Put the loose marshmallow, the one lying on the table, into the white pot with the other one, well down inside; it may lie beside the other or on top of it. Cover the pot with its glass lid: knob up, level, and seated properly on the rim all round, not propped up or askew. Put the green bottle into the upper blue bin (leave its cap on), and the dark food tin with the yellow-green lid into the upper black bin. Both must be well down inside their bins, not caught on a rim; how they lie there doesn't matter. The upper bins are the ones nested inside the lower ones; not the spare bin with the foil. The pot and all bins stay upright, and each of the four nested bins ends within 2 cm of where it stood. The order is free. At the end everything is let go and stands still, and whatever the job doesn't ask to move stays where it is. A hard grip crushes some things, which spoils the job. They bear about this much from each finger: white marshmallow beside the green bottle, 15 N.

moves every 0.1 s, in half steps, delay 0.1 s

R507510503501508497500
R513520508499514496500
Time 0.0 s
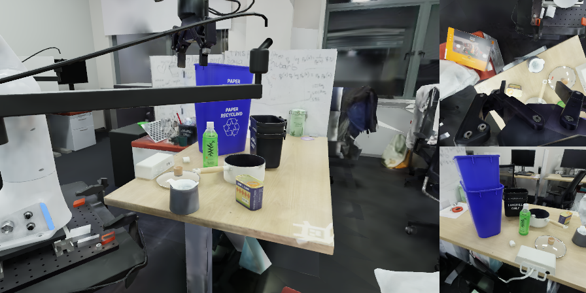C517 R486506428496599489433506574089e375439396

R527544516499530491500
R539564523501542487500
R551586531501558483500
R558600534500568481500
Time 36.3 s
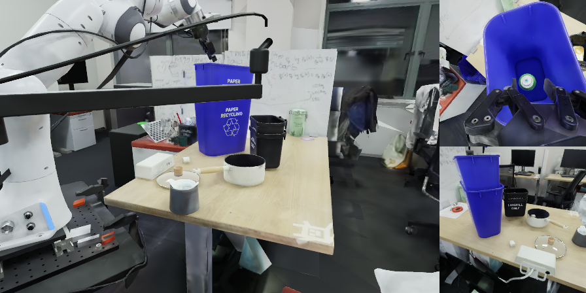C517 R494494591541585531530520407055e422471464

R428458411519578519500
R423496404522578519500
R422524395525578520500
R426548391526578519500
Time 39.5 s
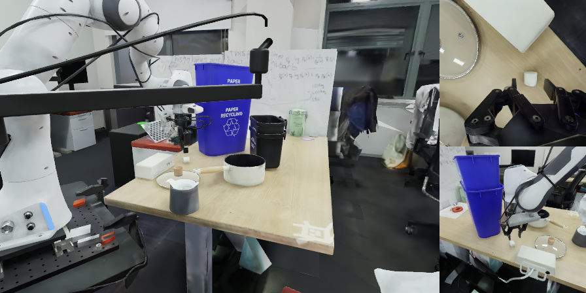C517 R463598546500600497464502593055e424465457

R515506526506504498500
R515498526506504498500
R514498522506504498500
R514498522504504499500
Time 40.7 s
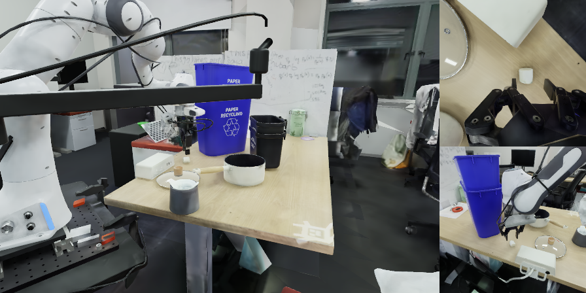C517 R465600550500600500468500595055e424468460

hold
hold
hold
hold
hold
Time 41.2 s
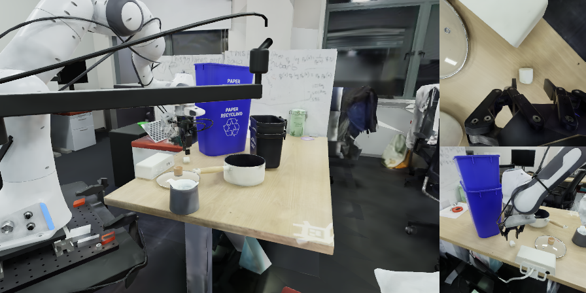C517 R465600550500600500467500594055e424468460

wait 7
R499508496500496500500
R496520493500490500500
R495538492500490500500
R495554492500490500500
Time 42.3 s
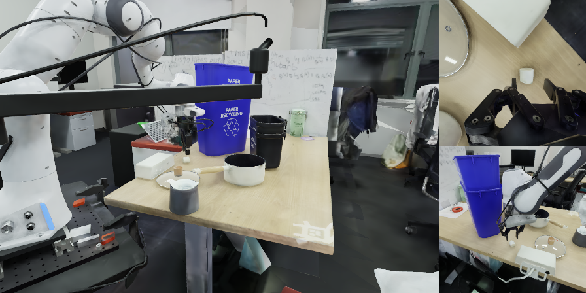C517 R465600549500600499465500594055e424469460

R497556495502494499500
R501552497
R502540499
R504530499
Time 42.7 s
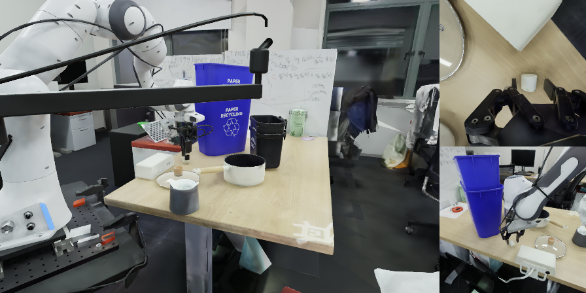C517 R464607549499600500463499593055e426471461

R504520499
R504514499
R506510501
R504510502
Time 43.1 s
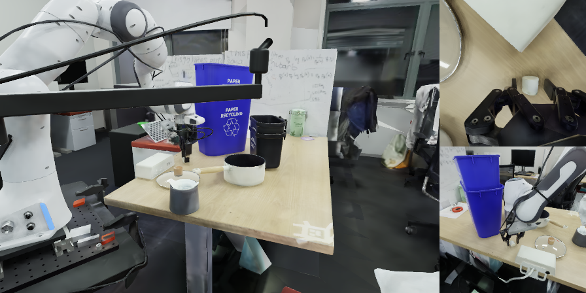C517 R464608548498600501463499593055e426472462

R503510501498496497468
R503510501498496497468
R503510501498498497471
R502508503499500498482
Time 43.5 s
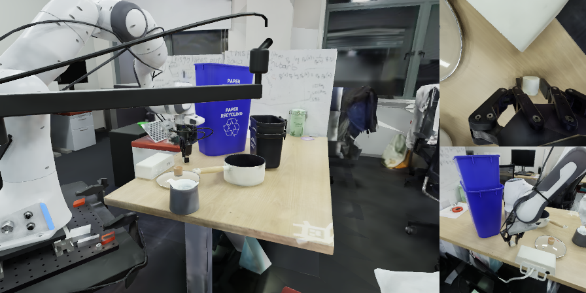C517 R464609548499600500462500592036e426472462

R502504503499500498492
R503502505
R502500503
R501498504
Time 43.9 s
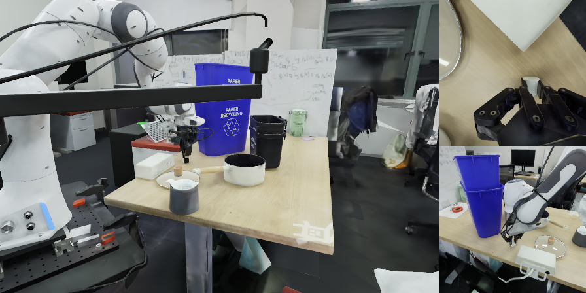C517 R464610548500600500460500592022e427473462

hold
hold
hold
hold
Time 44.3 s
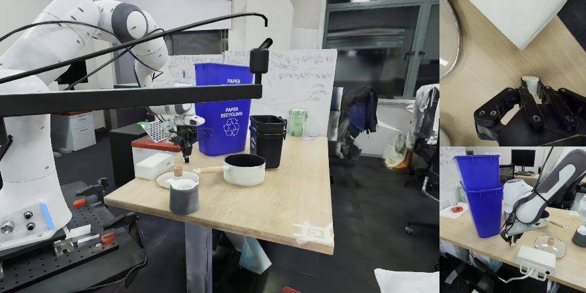C517 R464610549500600500461500592022e427473462

R499482496
R501464494
R524438477
R543414460
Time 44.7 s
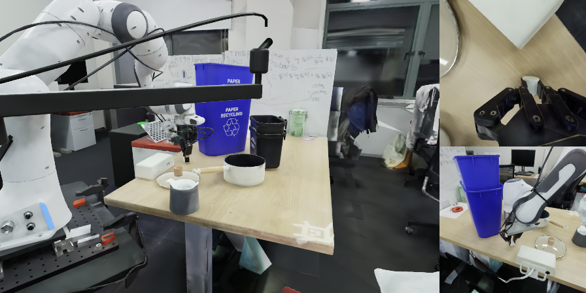C517 R465609550500600500461500592022e427472462

R580400429
R605394405
R619400386
R619408379502496506500
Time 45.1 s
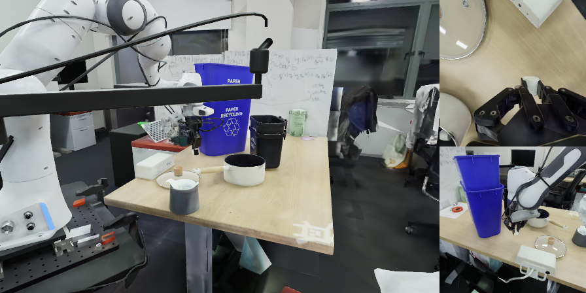C517 R479597543503600499463502593022e428468456

R615416380502496506500
R609422381502496506500
R609436386503494508500
R612446389503494508500
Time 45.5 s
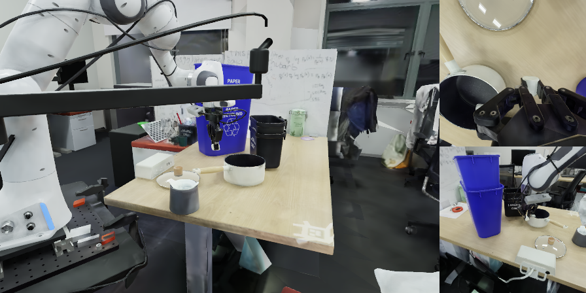C517 R501586526504600499464502593022e432463446

R608468398503494508500
R603486409503494508500
R583500429504494509500
R567512449504494509500
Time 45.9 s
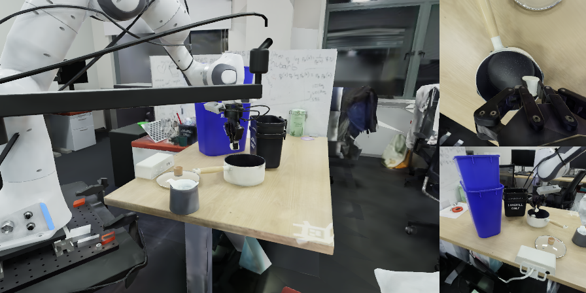C517 R520581509504600498464503593022e436463440

R544514472504496509500e526526500
R529512486505496508500
R512506500505494508500
R501500504504494507500
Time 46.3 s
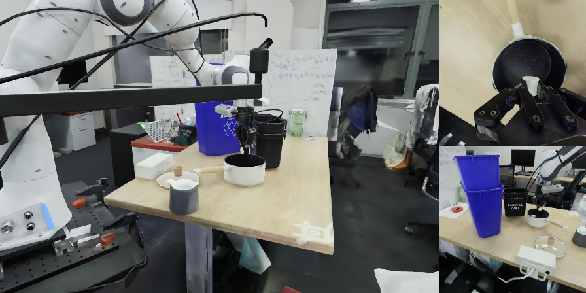C517 R528583502503600498464503593022e440466439

R495498508504494507500
R493496507504496507500
R493496504504496507500
R492498503504496507500
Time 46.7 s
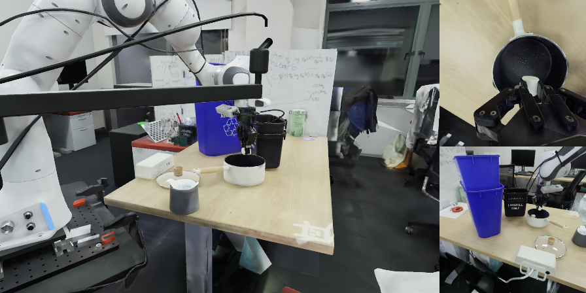C517 R529583503502600499463502593022e440466439

R494498502503496505500
hold
hold
hold
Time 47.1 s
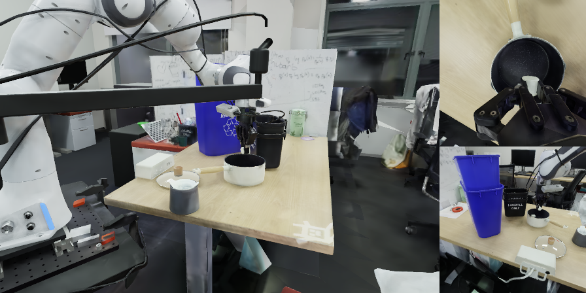C517 R528583503500600500462500592022e440466439

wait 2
R502520499
R502540499
R500578500
R504610502
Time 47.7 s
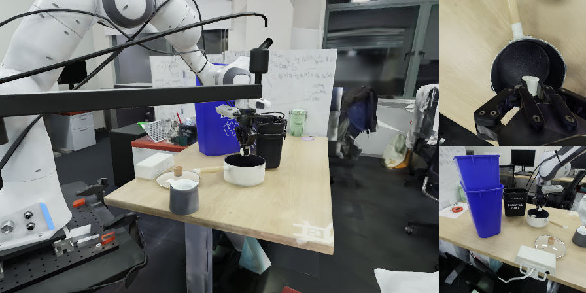C517 R527585503498600500462500592022e441468439

R509618506
R509614506
R512586507501500494500
R514560507500498493500
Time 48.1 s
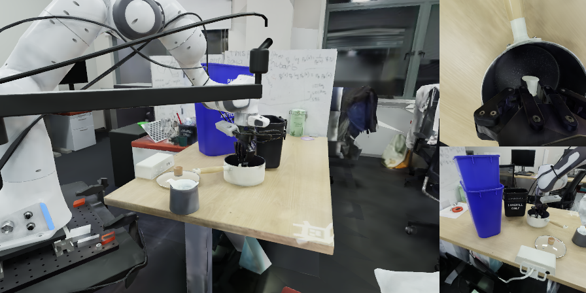C517 R526602502497600500462499592022e445474442

R517534508500498493500
R517520508500498493500
R516510506500498493500
R515506505502498492500
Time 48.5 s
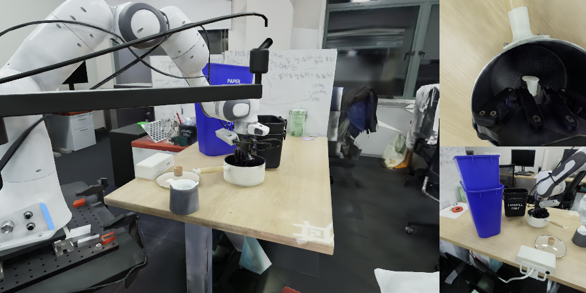C517 R526608503496600500462499592022e447478443

R514504503500498493520
R511504502500498493520
R511504502500498493517
R511504502500498493507
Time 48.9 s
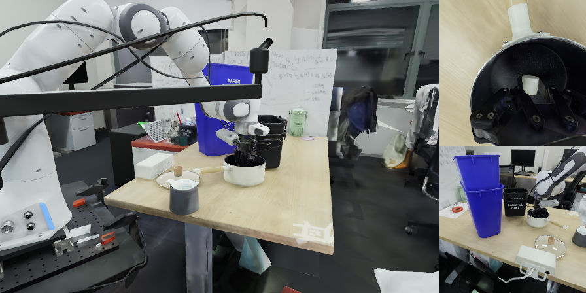C517 R527608503497600500462499592039e448479443

R508504502500500493500
R504504499
hold
hold
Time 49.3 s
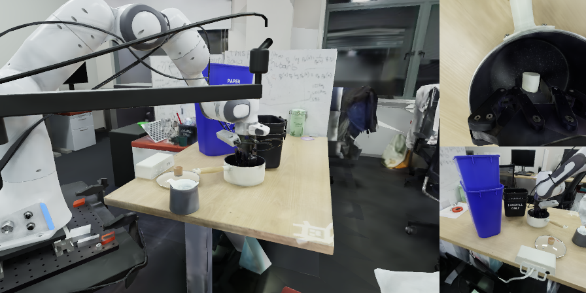C517 R528609503500600500460500592043e448479443

R496500498
R496498498
R496498498
R496496498
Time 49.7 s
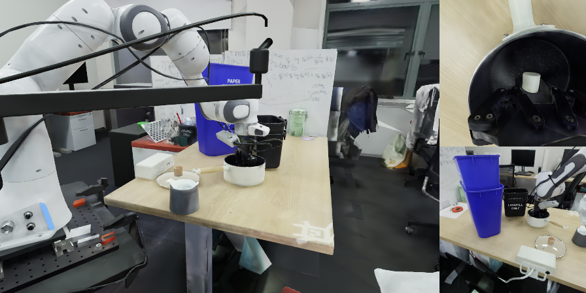C517 R528609503500600500461500592043e448479443

R496496498
R496496498
R499496498
R499494498
R499494498
R499494498
R499496498
R498498497
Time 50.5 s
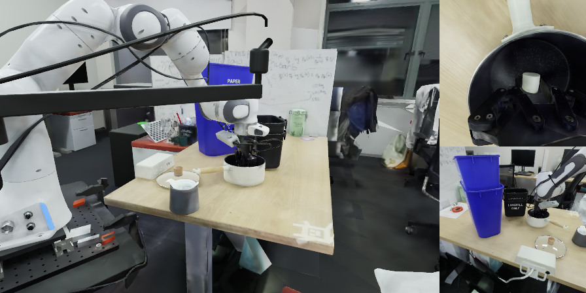C517 R528609503500600500462500592043e448479443

R496498498
R497500499
hold
hold
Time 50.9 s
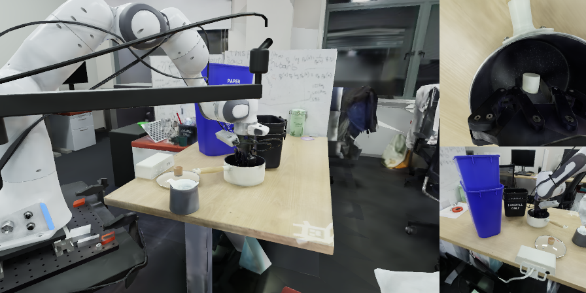C517 R528608503500600500462500592043e447478443

hold
R500482500
R500462500
R484422494
R466390489501500504500
R434370479500498507540
R405362476501498509540
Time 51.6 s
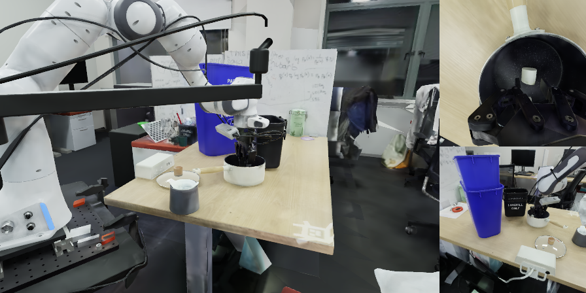C517 R528599503502600500461501592044e444473442

R367386475503498508540
R338414472503498508530
R311452470503498508521
R297478470503498505511
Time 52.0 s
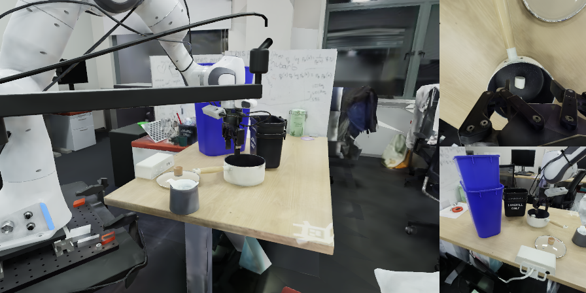C517 R513583501501600499459501591080e432458436

R294496474
R293502475503498501500
R314508478
R335512481
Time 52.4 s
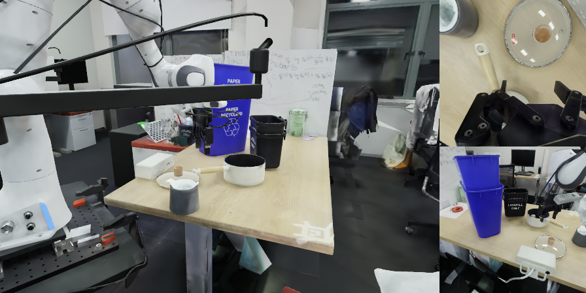C517 R483584497499600498457501590086e417447432

R381526487
R419538493505500497500
R460536500
R486532507
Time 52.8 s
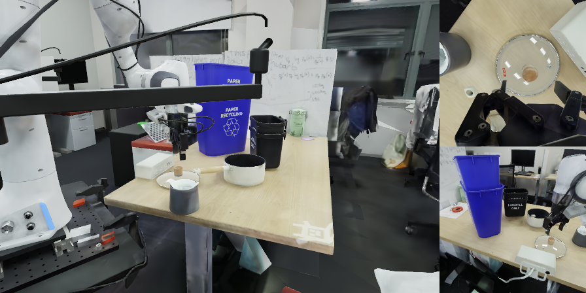C517 R464589494500600498457501590086e409443430

R503518512
R509510518
R513506520
R513506520
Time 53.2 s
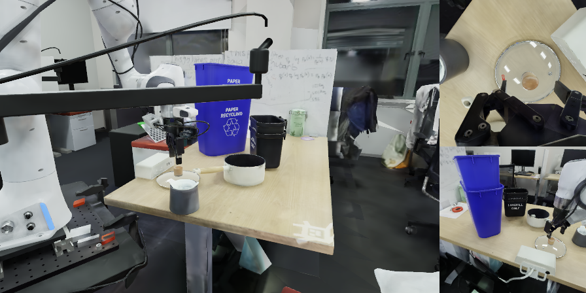C517 R462591493500600499457501590086e409443430

R512506518
R512506518
R511504517
R510504515
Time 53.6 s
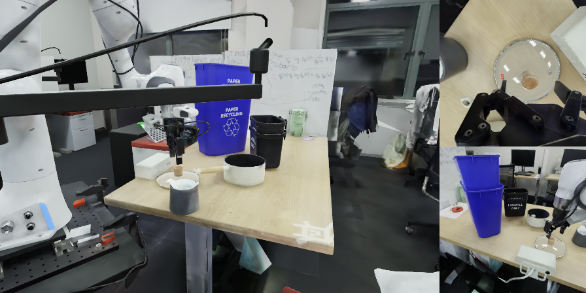C517 R462591493501600500457501590086e409444430

R508502512
R504500507
hold
hold
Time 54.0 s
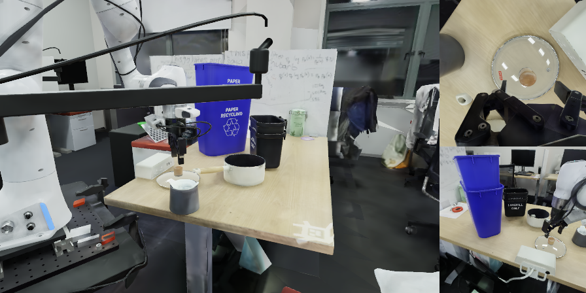C517 R463592495501600500457500590086e411444431

hold
R498498497
R498498497
R498498497
R498498497
R499498496
R499498496
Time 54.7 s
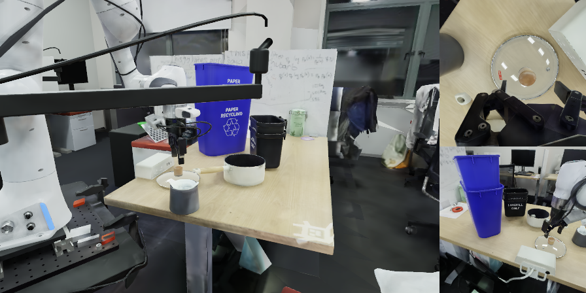C517 R464592495500600500457500590086e411445431

R498498497
R498498497
R498498497
R498498497
R498498497
R498498497
R498512497
R498524494
R499540496498502501500
R502554499
R505554504
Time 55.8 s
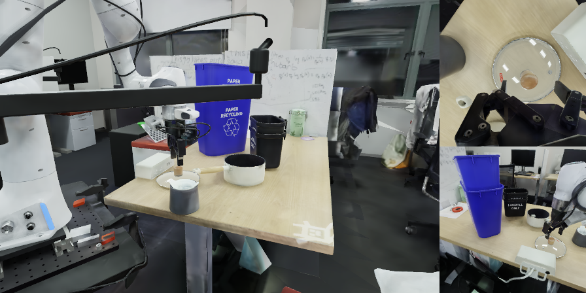C517 R463594494500600499456501590086e412445432

R507552507
R508542512
R509534513
R510524515
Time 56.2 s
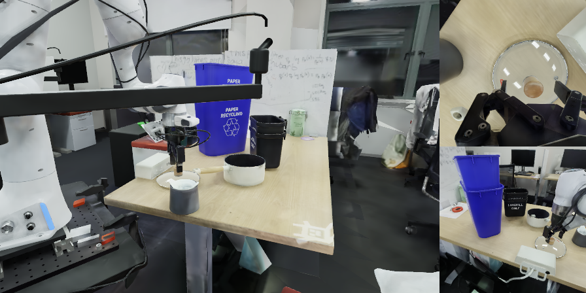C517 R462599493499600498457502590086e415447434

R511516517
R511512517504500499460
R511510517503500498460
R511512517503500498460
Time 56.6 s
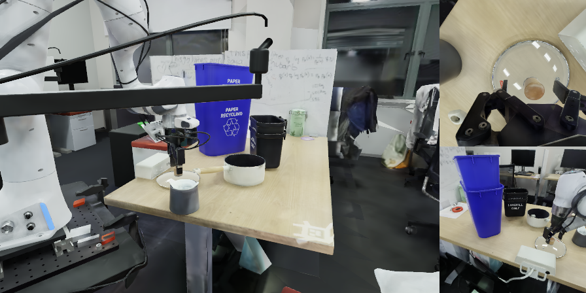C517 R462600493499600498457501590078e416448434

R510512515503500498460
R509512513504500499460
R505510511503500501460
R503506505500500500460
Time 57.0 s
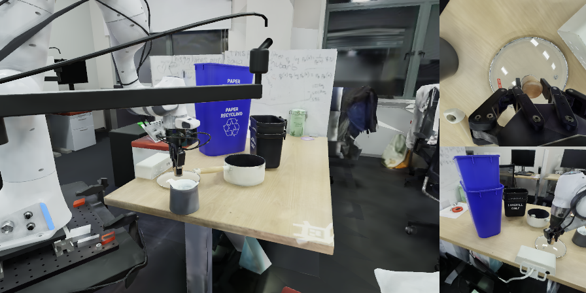C517 R463601494500600499457500590039e417448435

R501504502500500500464
R498504501500500500464
R497504499500500500464
R497504499
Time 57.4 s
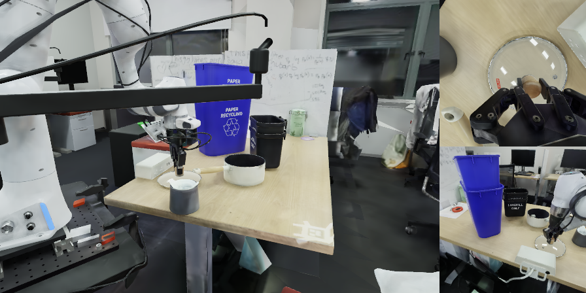C517 R464601495500600500457500590037e417449435

R497504499
R497504499
R497504499
R497488499
R499472498
R516442513
R532410527502500499490
R556378545
R573354553502498496490
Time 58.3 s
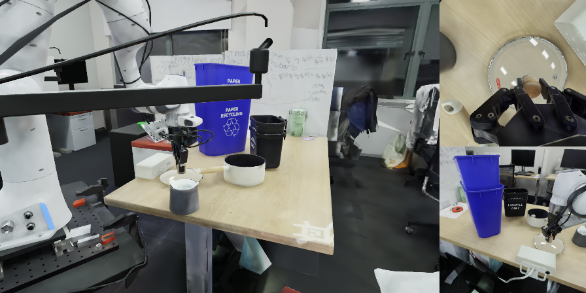C517 R467598498501600500458500591037e417448435

R598352541
R616360527499498496490
R637390509
R653418496
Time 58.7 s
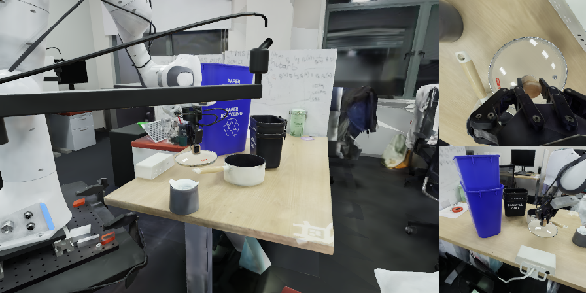C517 R482581505505600501458501591037e415447433

R664450491497496507490
R669474492497496509490
R659492499498496511490
R648500504499494513490
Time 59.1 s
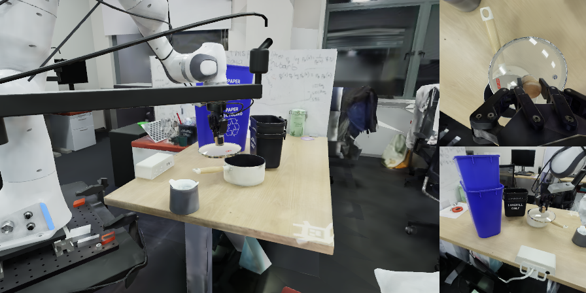C517 R505573502505600500459502591037e423451433

R620502508500494512490
R599500509501494509490
R569494510503494508490
R547486510502496506490
